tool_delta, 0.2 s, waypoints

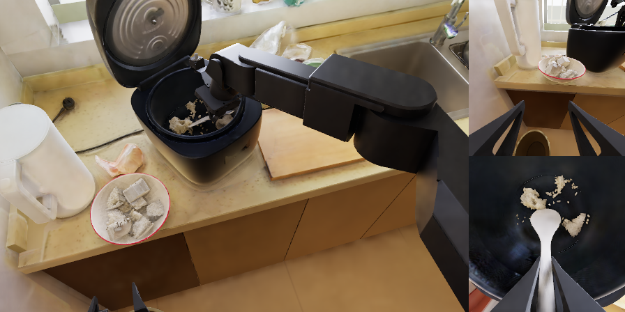R -43 604 522, -21 98 6, 74 12 66, 16. L -227 683 138, -33 24 91, 94 0 34, 71. Camera 773, 0 83 56, 100 0 0

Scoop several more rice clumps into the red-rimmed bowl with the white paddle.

R499470498509499519484 L500500500500500500499
